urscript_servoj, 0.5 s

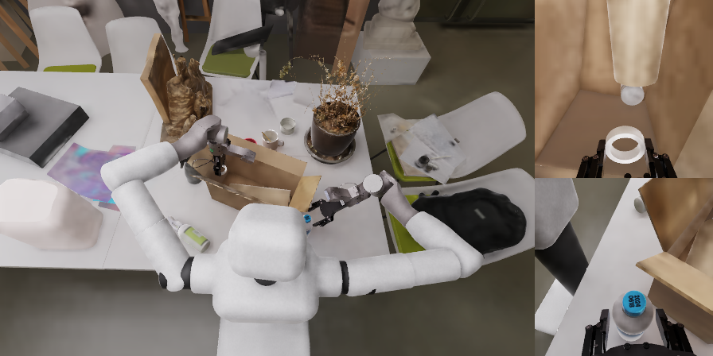R joints 113 81 -130 -110 49 -8 70, 264 -178 208, -24 75 -62, 96 30 -2, 55. L joints -120 33 128 -88 -32 30 -71, 468 204 212, 2 6 -100, -98 17 -1, 44. Camera -140 2 1215, 49 0 -87, 3 -100 1
servoj([1.9725, 1.4208, -2.2690, -1.9275, 0.8591, -0.1395, 1.2234]) # right
rq_move(54) # right
servoj([-2.0925, 0.5761, 2.2322, -1.5281, -0.5659, 0.5311, -1.2455]) # left
rq_move(96) # left

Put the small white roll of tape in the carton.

rq_move(50) # right
servoj([-1.9296, 0.4483, 2.3114, -1.3531, -0.6108, 0.4438, -1.2515]) # left
rq_move(255) # left
